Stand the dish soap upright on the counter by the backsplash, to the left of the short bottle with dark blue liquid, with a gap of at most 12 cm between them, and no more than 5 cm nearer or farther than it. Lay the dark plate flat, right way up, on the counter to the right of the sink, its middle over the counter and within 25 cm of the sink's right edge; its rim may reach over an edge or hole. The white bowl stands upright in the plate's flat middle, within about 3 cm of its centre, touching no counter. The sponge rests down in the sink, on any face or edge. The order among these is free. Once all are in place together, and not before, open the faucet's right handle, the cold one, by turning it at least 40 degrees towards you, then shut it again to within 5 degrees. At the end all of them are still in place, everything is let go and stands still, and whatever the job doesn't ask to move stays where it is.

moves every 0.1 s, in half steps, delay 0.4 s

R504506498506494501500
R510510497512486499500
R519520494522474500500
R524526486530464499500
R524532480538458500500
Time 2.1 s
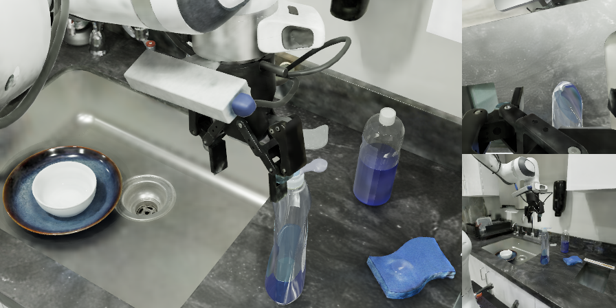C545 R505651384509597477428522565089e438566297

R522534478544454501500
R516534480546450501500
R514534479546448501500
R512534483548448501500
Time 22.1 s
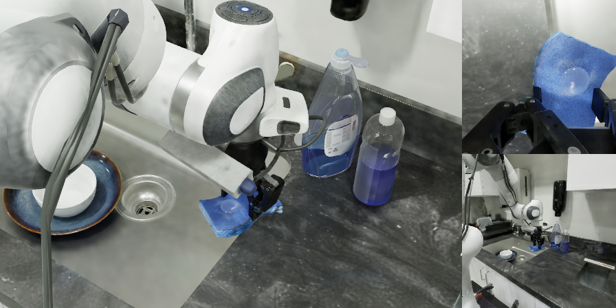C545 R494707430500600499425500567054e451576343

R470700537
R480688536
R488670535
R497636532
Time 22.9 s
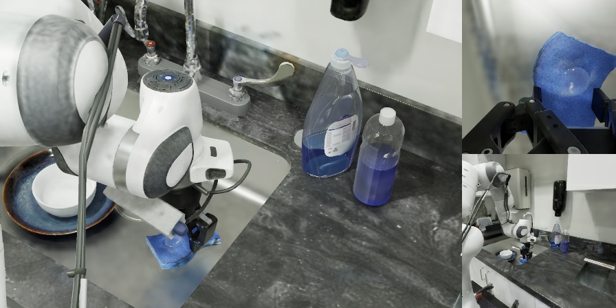C545 R479746436502600498424502565054e449593364

R500514516
R499512512504500504535
R499514510502500504535
R501514508502500504535
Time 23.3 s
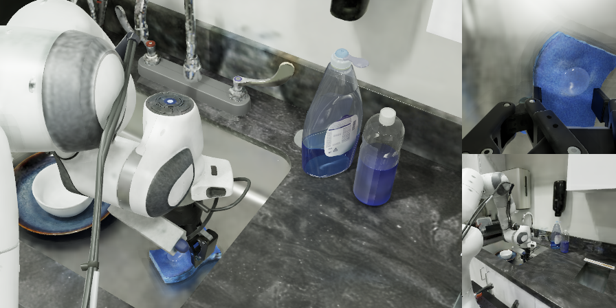C545 R480753438502600498424503565054e450600369

R501512506502500502528
R502508502500500502519
R500504502500500500511
hold
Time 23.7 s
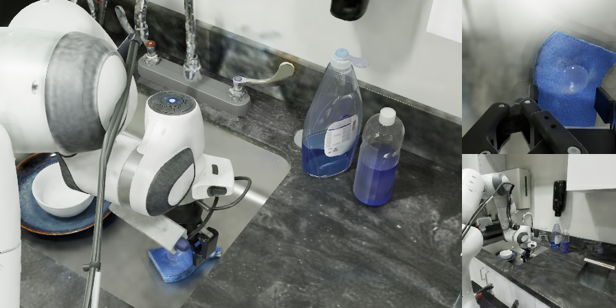C545 R479754439501600499424501565070e451601370

hold
hold
hold
hold
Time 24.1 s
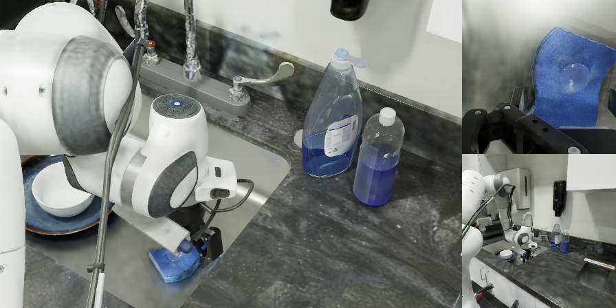C545 R480755440500600500424500566089e451602370

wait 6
R502498496
R502498496
R502498496
R502498496
R502498496
hold
hold
hold
hold
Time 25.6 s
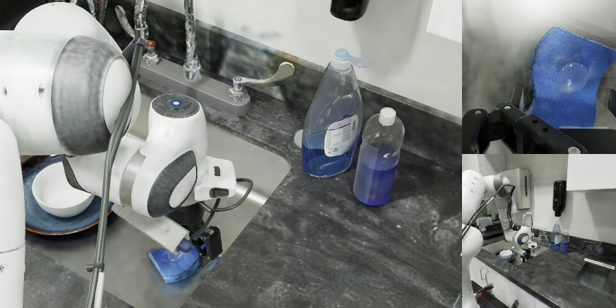C545 R480755440500600500424500565089e451602370

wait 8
R500478500
R500454500
R489422507503496506460
R479396512507492515460
R458416522511484527460
R441446530516476540460
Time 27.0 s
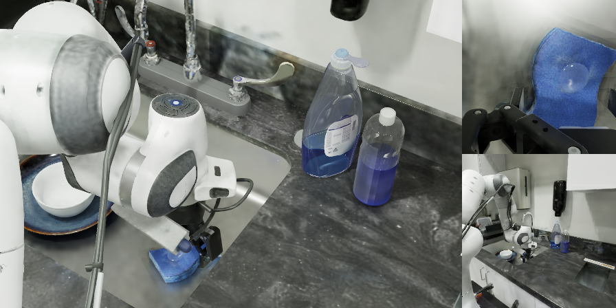C545 R480753440500600500425500566089e451600369

R434480537521470548460
R435504542523468551469
R437514550525468553478
R435518564527470553487
